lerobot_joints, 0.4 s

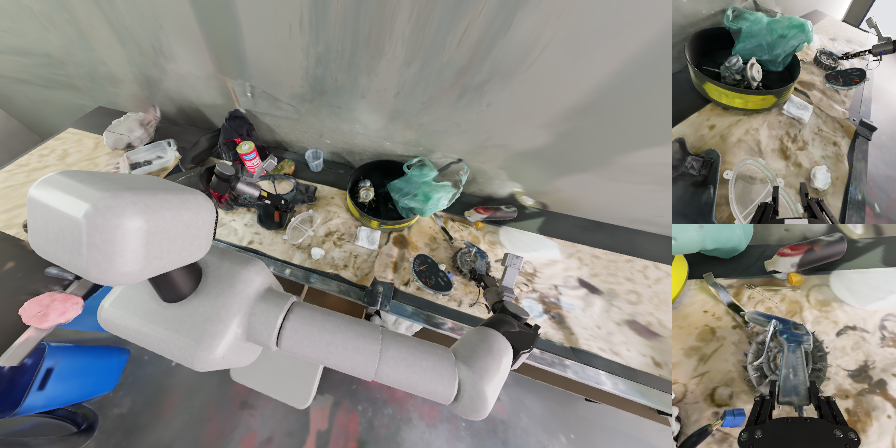R joints 73 88 -116 -50 96 -1 34, 402 -730 74, 76 -7 -64, -10 -99 -1, 38. L joints -56 59 66 -116 -81 44 -11, 394 26 170, 21 -75 -63, -84 -47 27, 26. Camera -21 -293 850, 50 16 -85, 31 -95 0
{"right_j1.pos": 73.2, "right_j2.pos": 88.4, "right_j3.pos": -116.5, "right_j4.pos": -49.6, "right_j5.pos": 95.9, "right_j6.pos": -0.6, "right_j7.pos": 33.7, "right_grip.pos": 55, "left_j1.pos": -56.2, "left_j2.pos": 59.4, "left_j3.pos": 66.3, "left_j4.pos": -115.9, "left_j5.pos": -81.2, "left_j6.pos": 43.7, "left_j7.pos": -11.3, "left_grip.pos": 37}

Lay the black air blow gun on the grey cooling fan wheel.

{"right_j1.pos": 69.8, "right_j2.pos": 85.4, "right_j3.pos": -118.7, "right_j4.pos": -46.5, "right_j5.pos": 100.0, "right_j6.pos": -3.5, "right_j7.pos": 35.0, "right_grip.pos": 74, "left_j1.pos": -57.8, "left_j2.pos": 48.9, "left_j3.pos": 69.1, "left_j4.pos": -116.3, "left_j5.pos": -88.0, "left_j6.pos": 56.0, "left_j7.pos": 6.0, "left_grip.pos": 34}
